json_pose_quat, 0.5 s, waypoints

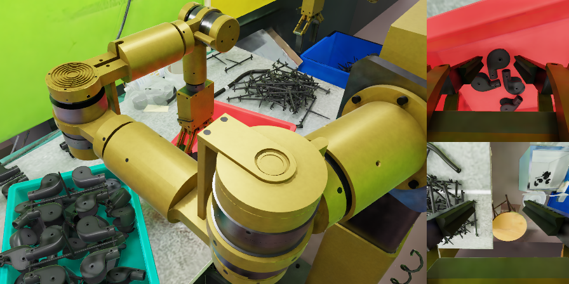R 424 -459 83, -2 1 -100, 2 -100 -1, 91. L 367 176 29, 0 0 -100, 5 -100 0, 63. Camera -78 635 670, 48 -56 -67, -76 -65 1
{"right": {"position": [0.424, -0.459, 0.083], "rotation": [0.006, -1.000, -0.010, 0.008], "gripper": 0.091}, "left": {"position": [0.367, 0.176, 0.029], "rotation": [0.001, 1.000, 0.024, 0.000], "gripper": 0.063}}

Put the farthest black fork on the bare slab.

{"right": {"rotation": [0.006, -1.000, -0.010, 0.009]}, "left": {"position": [0.368, 0.176, 0.016], "rotation": [0.001, 1.000, 0.023, 0.000], "gripper": 0.064}}
